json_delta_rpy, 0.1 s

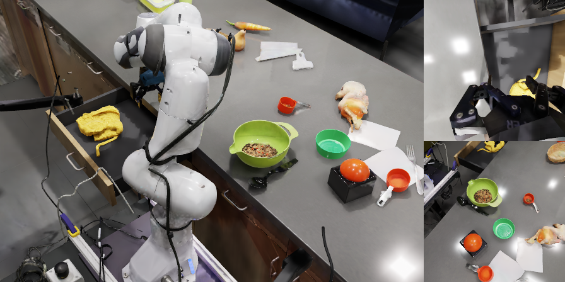R 277 509 76, -9 0 -100, -98 19 9, 76. Camera -421 -673 1138, 47 56 -68, 77 -64 0

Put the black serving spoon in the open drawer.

{"arm": {"position": {"x": 3.0, "y": -14.3, "z": 3.0}, "rotation": {"roll": 0.0, "pitch": -0.1, "yaw": -2.0}, "grip": 0.85}}
